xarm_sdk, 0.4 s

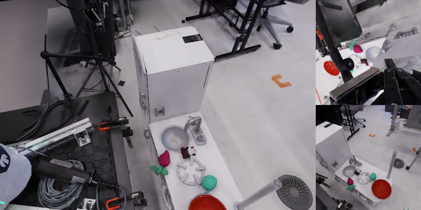R 323 457 511, 9 -36 -93, 32 89 -32, 0. Camera 390 -259 973, 12 57 -81, 98 -20 0
arm.set_servo_cartesian([323.0, 456.9, 511.1, -161.2, 11.3, 164.3])
arm.set_gripper_position(0)

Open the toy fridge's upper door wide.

arm.set_servo_cartesian([442.9, 496.2, 489.7, -163.7, 24.8, 148.1])
arm.set_gripper_position(2)
